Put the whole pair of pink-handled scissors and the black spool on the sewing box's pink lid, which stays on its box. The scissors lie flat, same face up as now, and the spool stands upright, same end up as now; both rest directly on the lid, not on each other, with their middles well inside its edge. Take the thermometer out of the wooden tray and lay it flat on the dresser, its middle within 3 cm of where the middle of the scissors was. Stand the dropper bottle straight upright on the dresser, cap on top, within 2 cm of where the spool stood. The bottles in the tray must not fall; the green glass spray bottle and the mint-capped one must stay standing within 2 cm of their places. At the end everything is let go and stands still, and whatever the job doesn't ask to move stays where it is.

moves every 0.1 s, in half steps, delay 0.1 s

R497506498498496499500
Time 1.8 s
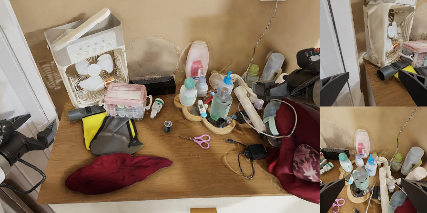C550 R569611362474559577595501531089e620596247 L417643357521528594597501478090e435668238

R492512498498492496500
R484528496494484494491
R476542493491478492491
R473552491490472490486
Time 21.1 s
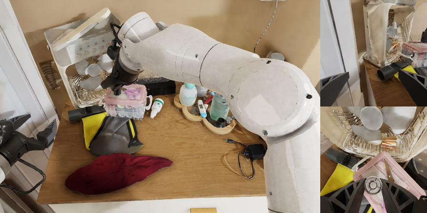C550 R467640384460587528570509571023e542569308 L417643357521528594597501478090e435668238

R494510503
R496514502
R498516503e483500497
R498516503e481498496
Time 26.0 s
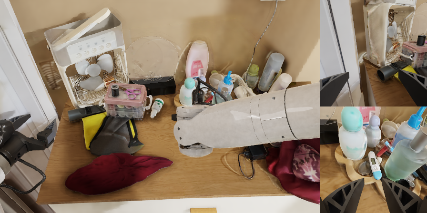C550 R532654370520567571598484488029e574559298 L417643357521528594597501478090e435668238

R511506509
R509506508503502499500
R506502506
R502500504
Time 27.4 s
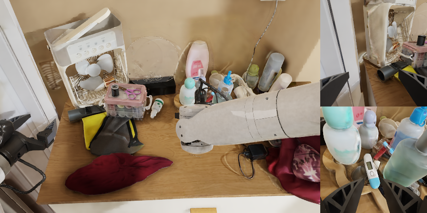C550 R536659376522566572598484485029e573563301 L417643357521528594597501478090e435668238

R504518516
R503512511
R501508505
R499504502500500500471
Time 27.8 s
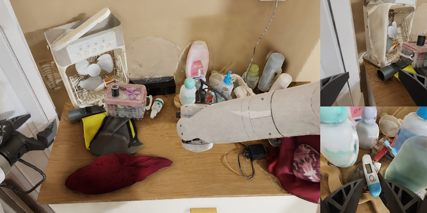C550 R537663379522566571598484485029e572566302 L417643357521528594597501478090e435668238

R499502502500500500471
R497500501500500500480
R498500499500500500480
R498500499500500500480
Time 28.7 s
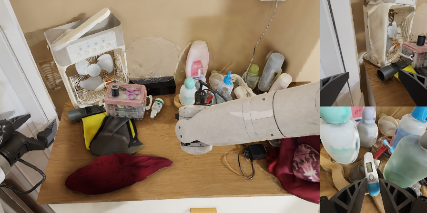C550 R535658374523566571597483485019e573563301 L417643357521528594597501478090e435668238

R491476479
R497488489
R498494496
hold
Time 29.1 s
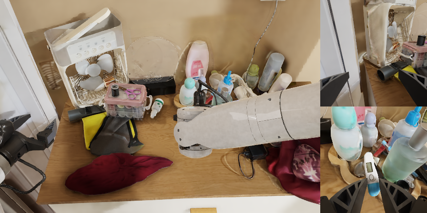C550 R534656371522566571597483485019e574561299 L417643357521528594597501478090e435668238

Re506506501
Re506506501
hold
hold
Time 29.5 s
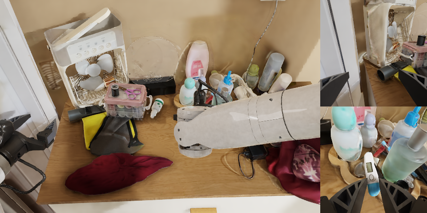C550 R534655371522566572597484485019e574561299 L417643357521528594597501478090e435668238

hold
R496500491
R495500481
R488504461
R483506444
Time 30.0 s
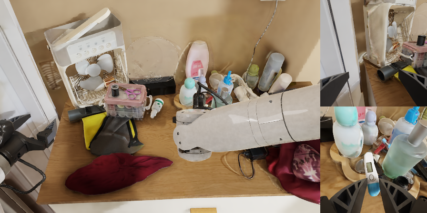C550 R533656367522566572597484484019e574561299 L417643357521528594597501478090e435668238

R480514438
R483516444
R486516453
R490510473
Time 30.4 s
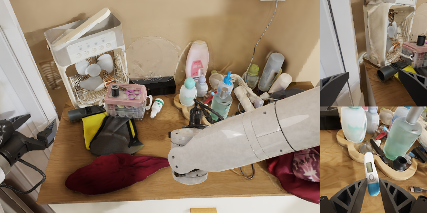C550 R530658357522566572597484484019e572560299 L417643357521528594597501478090e435668238

R494512483
R496516484
R495518481
R497516485
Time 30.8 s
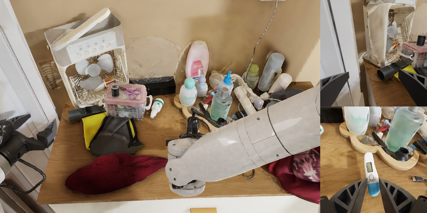C550 R529661352522566572598484485019e570561301 L417643357521528594597501478090e435668238

R499512490
R500512496
R501512498
R501514498
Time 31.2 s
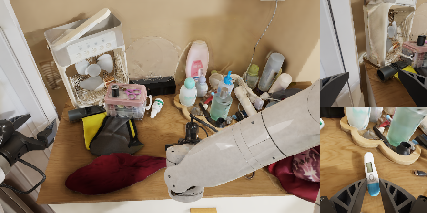C550 R528664350522566571598484485019e569562302 L417643357521528594597501478090e435668238

R500512500
R502508501
R502504501500500500514
R501502503500500500513e491496499
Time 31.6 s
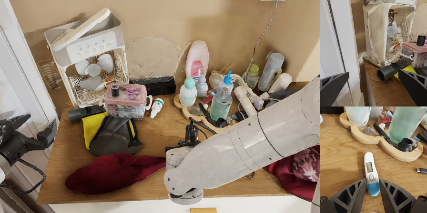C550 R528666350522567571598484485021e567563303 L417643357521528594597501478090e435668238

R501500503500500500510e491496499
hold
hold
hold
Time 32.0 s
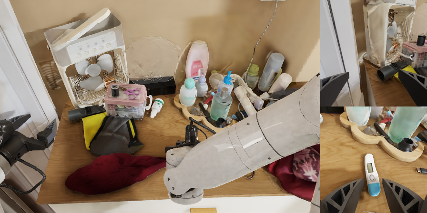C550 R528666350522567571598484485031e567563303 L417643357521528594597501478090e435668238

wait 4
R500494500
R500488500
R492482502503500502500
R485478505506498506500
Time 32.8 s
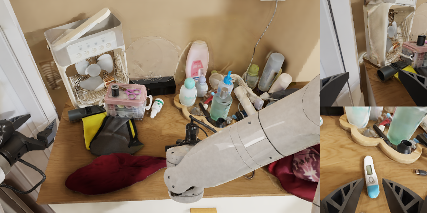C550 R528664351522566572598484485031e567562302 L417643357521528594597501478090e435668238

R469478514510494510500
R457478524515494513500
R445488528520492518500
R434498531522490522500
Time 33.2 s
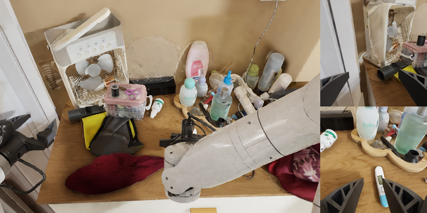C550 R520659356512559580599496488031e566562303 L417643357521528594597501478090e435668238

R458504517513494514500
R460504518512492511500
R444500530520490518500e489542524
R460504521514494512500e500542521
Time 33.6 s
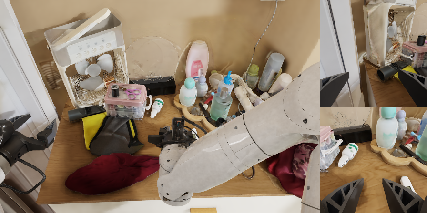C550 R509659361500549587599509495031e562567306 L417643357521528594597501478090e435668238

R467508518509496512500
R461502524514494515500
R462504522512494511500
R477506512506498506500e511540513
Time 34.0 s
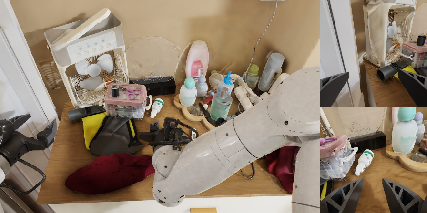C550 R502659365494542591599517499031e561573309 L417643357521528594597501478090e435668238

R483504513506498506500e522546510
R487506515505498507500
R488504516503500506500
R489502512e516532504
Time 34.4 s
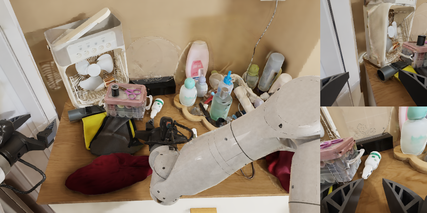C550 R499660368490537592598521502031e562580311 L417643357521528594597501478090e435668238

R488502509502498504500e520538505
R492504509
R492504509502500504500
R490502510
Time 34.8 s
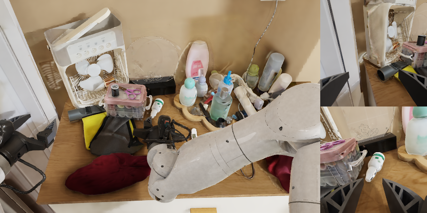C550 R497661371489535593597523503031e565586312 L417643357521528594597501478090e435668238

R493502505502498501500e518532501
R496500500e521528500
R503504499
hold
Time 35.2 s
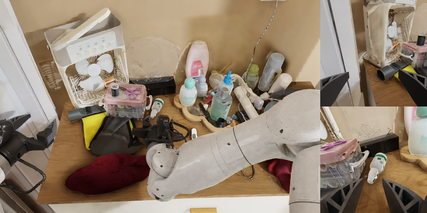C550 R496661371488534593597523504031e566589312 L417643357521528594597501478090e435668238

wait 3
R500500504
R499502509
R500506516501502503500
R500510521e509532501
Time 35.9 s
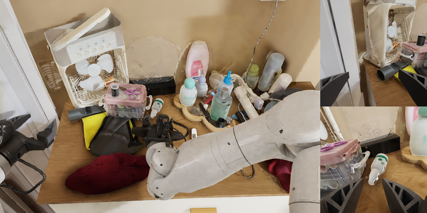C550 R495661373488534593597524504031e567591312 L417643357521528594597501478090e435668238

R498512527500504500500e511538502
R499512530
R497508526
R498508520
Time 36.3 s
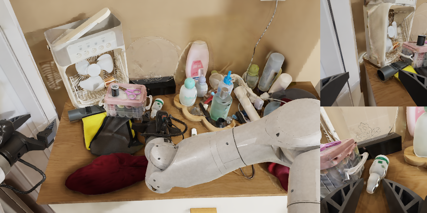C550 R495663378489534593597524502031e567596312 L417643357521528594597501478090e435668238

R499506513
R498504508e508518498
R498502503499500502469e508516498
R502502501499502502469
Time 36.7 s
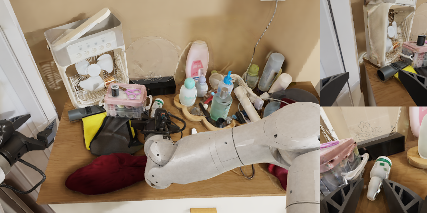C550 R494664381489534593597524503026e568598312 L417643357521528594597501478090e435668238

R502500501500500500478
R500500500500500500479
R500500500500500500479
R501496491
R501490482
R502486476
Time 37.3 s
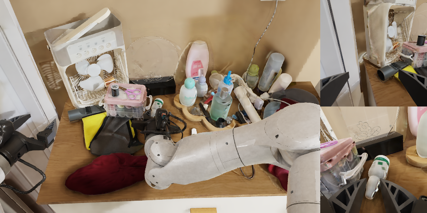C550 R495664380489534593597524502022e568598312 L417643357521528594597501478090e435668238

R502486476
R501490478
R501492482e511506497
R502492488e512508495
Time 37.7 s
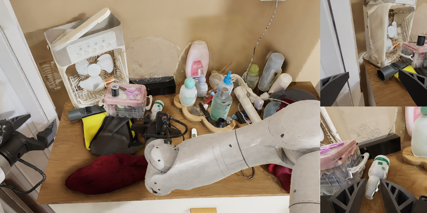C550 R495661375489534594597524502022e569596312 L417643357521528594597501478090e435668238

R501496491
R499496490
R500494488
R500492488
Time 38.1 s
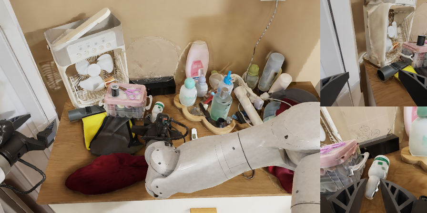C550 R495661373489534593597524502022e571596311 L417643357521528594597501478090e435668238

R502494492
R502496497
hold
hold
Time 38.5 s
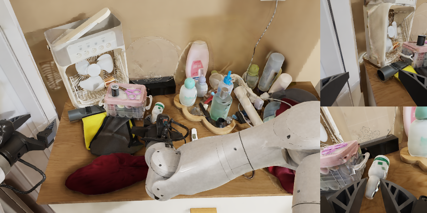C550 R496660372489534593597524502022e571595311 L417643357521528594597501478090e435668238

hold
R499500497499498497490
R500500496497494494490
R501500494493486489490
R503500490491482483490
R504500489490478481490
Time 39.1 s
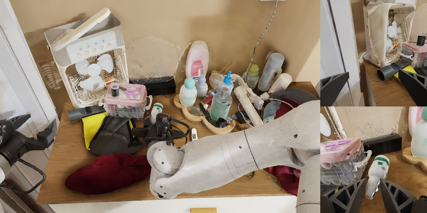C550 R496660370484539591598517510021e574593310 L417643357521528594597501478090e435668238

R502500488488474477490
R507498488489474475490
R505496487489474475490
R505498487488474477490
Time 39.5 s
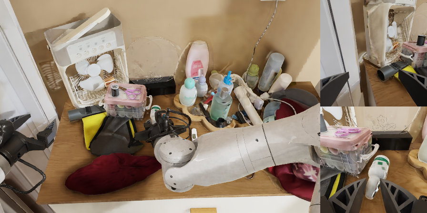C550 R496660367475551582596501529021e580586306 L417643357521528594597501478090e435668238

R504496489488474477490
R508498491489476475490
R507494492489474475490
R509492496488474477490
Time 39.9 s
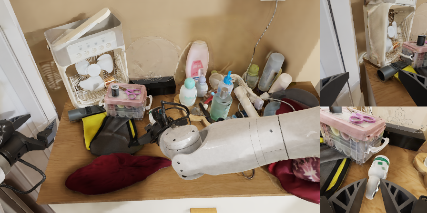C550 R496660364470562573588489546021e582580304 L417643357521528594597501478090e435668238

R512488500488476477490
R512490500489476475490
R509488501491474476490e501478491
R509488501489474475490e497482494
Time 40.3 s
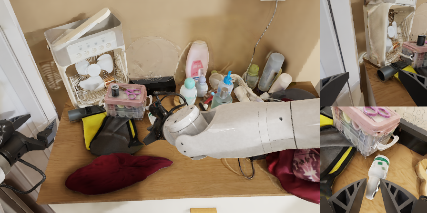C550 R499659363469575558572478566021e583572301 L417643357521528594597501478090e435668238

R509486501488474477490
R508484502490474478490
R511486502491474476490
R511488502489474475490
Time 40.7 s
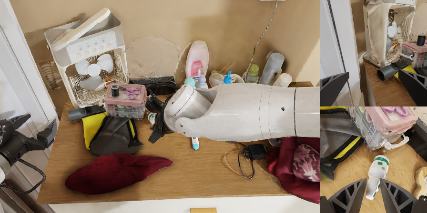C550 R500657362472585545553474581021e580568300 L417643357521528594597501478090e435668238

R509490501489474475490
R511488502489474475490
R512488500489474475490e446456497
R511488502489476475490e437452494
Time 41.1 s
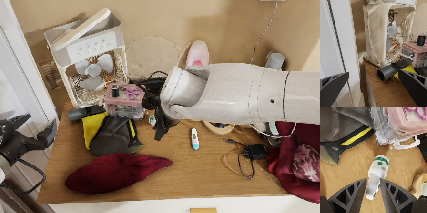C550 R502655361479592533533475591021e574563300 L417643357521528594597501478090e435668238

R512490502490474473490
R512490502490474473490
R511488502490474473490
R509488501491474476490
